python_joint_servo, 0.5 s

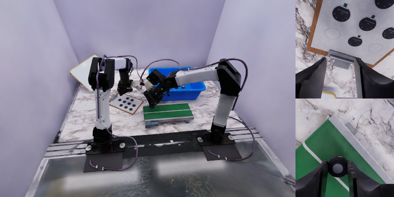R joints 57 98 69 -27 3 6, 222 34 91, 33 44 -83, 77 -64 -3, 28. L joints -17 114 89 -62 1 83, 381 227 65, 6 -3 -100, -98 17 -6, 40. Camera -386 112 710, 73 -6 -68, -8 -100 0
right.servo_j([0.997, 1.703, 1.205, -0.477, 0.053, 0.106])
right.gripper.move(0.028)
left.servo_j([-0.302, 1.984, 1.562, -1.075, 0.019, 1.444])
left.gripper.move(0.040)

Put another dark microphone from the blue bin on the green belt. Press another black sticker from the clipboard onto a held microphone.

right.servo_j([0.992, 1.725, 1.151, -0.398, 0.070, 0.098])
right.gripper.move(0.015)
left.servo_j([-0.281, 2.005, 1.490, -1.067, -0.001, 1.458])
